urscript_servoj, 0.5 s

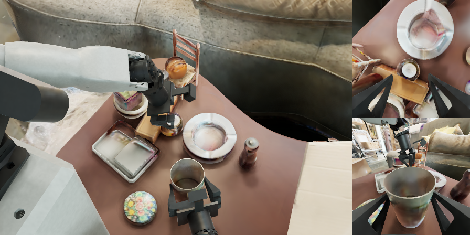R joints 29 -16 9 108 -6 6 25, 408 -96 101, 76 63 -15, 63 -77 -1, 87. L joints 61 36 -92 -84 48 49 19, 593 43 81, 12 -30 -95, -92 -40 1, 79. Camera 21 -259 1095, 48 24 -85, 42 -91 -2
servoj([0.5024, -0.2839, 0.1652, 1.8831, -0.1051, 0.0986, 0.4369]) # right
rq_move(10) # right
servoj([1.0710, 0.6302, -1.6090, -1.4699, 0.8376, 0.8472, 0.3396]) # left
rq_move(31) # left

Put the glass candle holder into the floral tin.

rq_move(124) # right
servoj([1.0596, 0.5968, -1.6171, -1.4123, 0.8308, 0.8299, 0.3429]) # left
rq_move(29) # left
